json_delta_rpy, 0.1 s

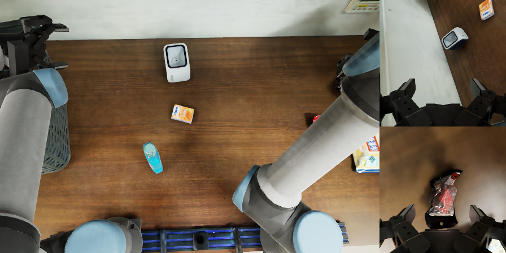R 518 -565 74, -1 0 -100, -41 -91 0, 85. L 465 341 337, 55 -58 -60, -56 27 -78, 85. Camera 19 57 894, 37 -4 -93, -4 -100 2

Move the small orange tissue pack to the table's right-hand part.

{"right": {"position": {"x": 6.6, "y": 15.5, "z": -0.7}, "rotation": {"roll": 0.0, "pitch": 0.0, "yaw": 2.4}}}
